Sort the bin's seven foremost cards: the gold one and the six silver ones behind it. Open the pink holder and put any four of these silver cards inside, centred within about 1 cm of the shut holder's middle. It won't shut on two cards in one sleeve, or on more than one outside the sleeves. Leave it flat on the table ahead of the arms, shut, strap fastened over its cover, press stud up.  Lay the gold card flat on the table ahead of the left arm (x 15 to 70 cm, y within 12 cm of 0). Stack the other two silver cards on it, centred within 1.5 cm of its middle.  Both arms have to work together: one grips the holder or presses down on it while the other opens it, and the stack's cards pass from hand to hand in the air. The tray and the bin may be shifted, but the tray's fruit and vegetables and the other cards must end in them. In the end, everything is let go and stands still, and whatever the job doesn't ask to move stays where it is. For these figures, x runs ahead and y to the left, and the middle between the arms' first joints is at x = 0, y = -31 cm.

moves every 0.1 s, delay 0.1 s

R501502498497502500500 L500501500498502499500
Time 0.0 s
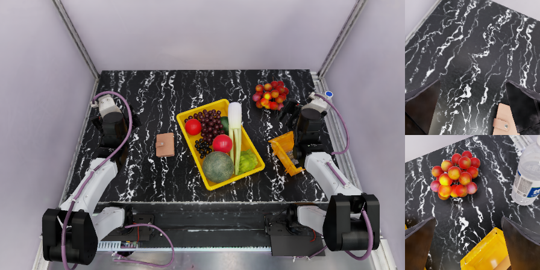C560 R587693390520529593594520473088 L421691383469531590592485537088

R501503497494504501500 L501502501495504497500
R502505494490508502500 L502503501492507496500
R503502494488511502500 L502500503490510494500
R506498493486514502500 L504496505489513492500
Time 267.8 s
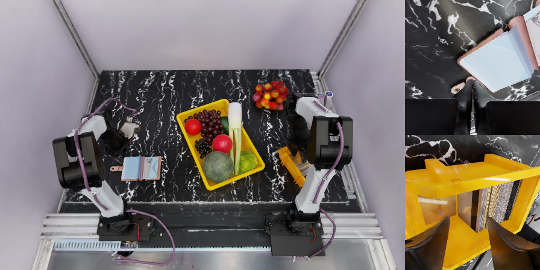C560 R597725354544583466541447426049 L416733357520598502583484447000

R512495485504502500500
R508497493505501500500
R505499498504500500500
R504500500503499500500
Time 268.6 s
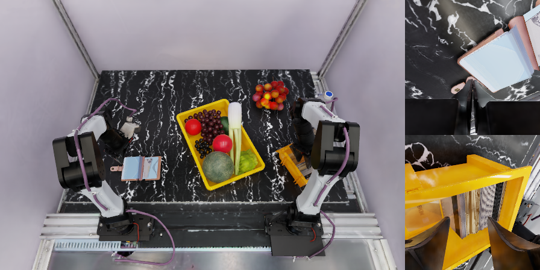C560 R600724349543583465538448424049 L416733357520598502583484447000

R502498502
R501499502
hold
hold
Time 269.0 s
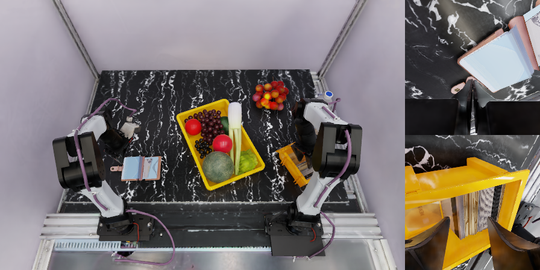C560 R601724349543584467539450423049 L416733357520598502583484447000

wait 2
R501501496
R503501492
R503501493500501500495
R502500496500501500495
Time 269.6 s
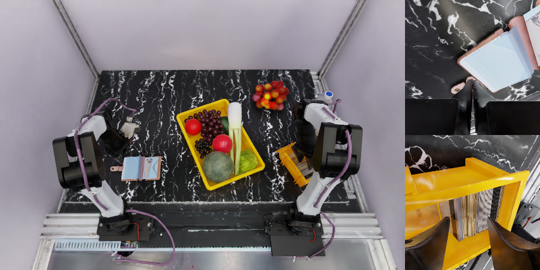C560 R602724348543584467539450423049 L416733357520598502583484447000

R500499499500500500488
R499499498498500500491
R499498498498500500486
R498498498497500500491
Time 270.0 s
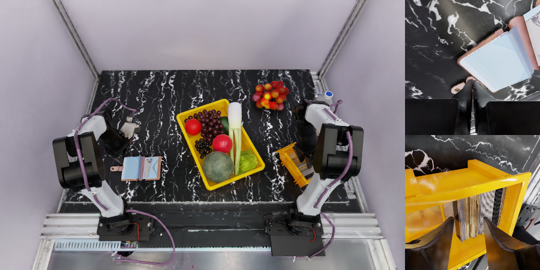C560 R602724349543585469539452421037 L416733357520598502583484447000

R498497498497500500486
R498496498497500500491
R497496499497500500488
R497495499497500500493
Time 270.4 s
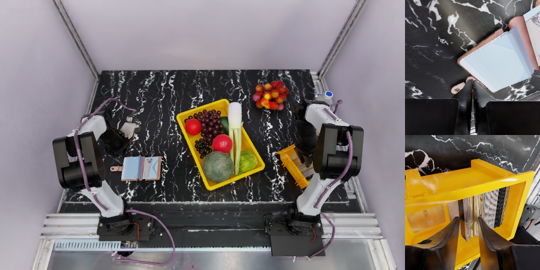C560 R602724349543585469539452421022 L416733357520598502583484447000

R497494499498500500490
R497494499499500501493
R498493498504500504494
R498492497510500506500
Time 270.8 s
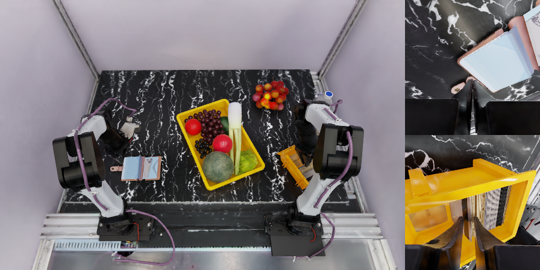C560 R602724349543585469539452421012 L416733357520598502583484447000

R498492496516500509500
R498494496520500512500
R497498498521499513500
R495502503523498515500
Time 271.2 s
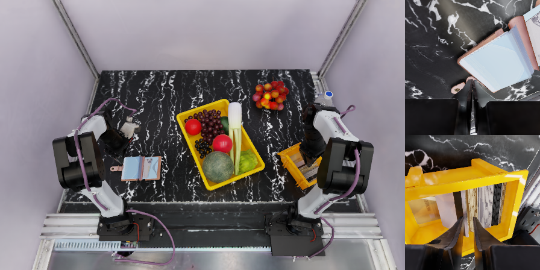C560 R603721347538591483539467414011 L416733357520598502583484447000

R492503511524496515495
R491503517525496515495
R490502522523496513492
R490501523520496511500
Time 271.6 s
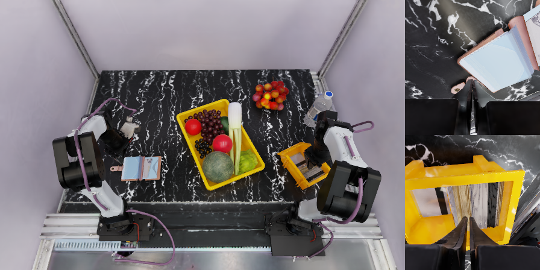C560 R603721344527596501541489409001 L416733357520598502583484447000

R490500522514496508500
R491500520510496506500
R493500517507497505500
R494500514505498504500
